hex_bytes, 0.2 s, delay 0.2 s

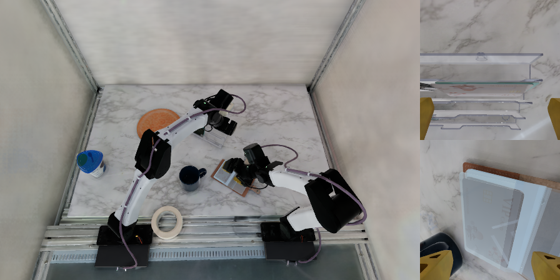R 107 931 395, -57 78 26, 69 62 -37, 63. L 67 867 605, 24 88 41, 86 0 -51, 93. Camera 970, 2 86 51, 100 -2 0

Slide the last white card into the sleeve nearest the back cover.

7D78D17507F275674B4FD8127FE81C7F77F6804008
